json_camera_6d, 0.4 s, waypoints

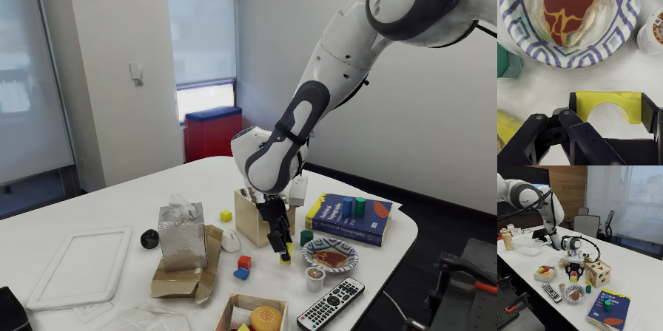R 106 229 903, 35 90 27, -23 36 -90, 60. Camera 599, -2 -93 -36
{"arm": {"position": [0.106, 0.229, 0.903], "rotation": [0.908, -0.258, -0.331, -0.228, 0.359, -0.905], "gripper": 0.060}}

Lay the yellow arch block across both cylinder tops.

{"arm": {"position": [0.134, 0.111, 0.889], "rotation": [0.722, -0.123, -0.680, -0.628, 0.294, -0.720], "gripper": 0.021}}
